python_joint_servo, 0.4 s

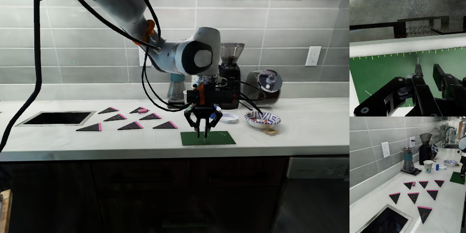R joints -6 36 9 -91 -9 127 -44, 694 15 34, -1 -2 -100, -78 62 -1, 22. Camera 261 -426 351, 53 76 -38, 82 -58 0
arm.servo_j([-0.107, 0.631, 0.162, -1.585, -0.161, 2.212, -0.768])
arm.gripper.move(0.022)

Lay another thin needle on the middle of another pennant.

arm.servo_j([-0.125, 0.670, 0.176, -1.531, -0.142, 2.196, -0.817])
